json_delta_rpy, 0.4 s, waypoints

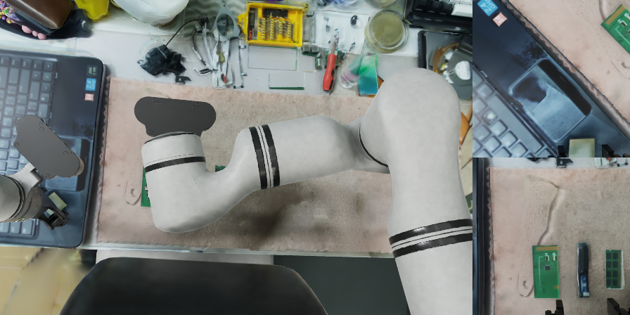R 194 22 98, 0 0 -100, -1 -100 0, 55. L 169 237 45, 0 -1 -100, -70 -72 1, 47. Camera 156 11 862, 13 -10 -99, 4 -99 10

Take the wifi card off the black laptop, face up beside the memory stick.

{"right": {"position": {"x": 0.7, "y": 0.1, "z": -0.3}, "rotation": {"roll": 0.4, "pitch": 0.1, "yaw": -0.1}, "grip": 0.91}, "left": {"position": {"x": -0.6, "y": 0.1, "z": -7.2}, "rotation": {"roll": -0.1, "pitch": 0.8, "yaw": 0.1}, "grip": 0.73}}
